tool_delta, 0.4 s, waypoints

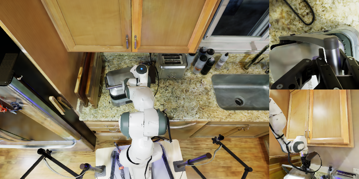R 58 1209 716, 3 95 30, 2 30 -95, 25. Camera 1438, 0 88 47, 100 0 0

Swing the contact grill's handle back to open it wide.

R483534462495498514475
